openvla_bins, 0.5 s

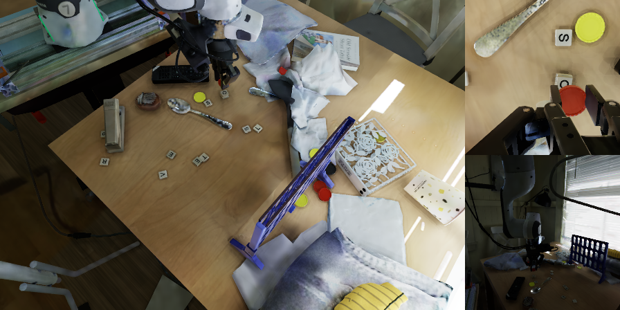R -29 -195 787, -1 46 89, -51 -77 39, 30. Camera 676, 2 -46 -89

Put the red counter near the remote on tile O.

127 135 141 128 128 128 0
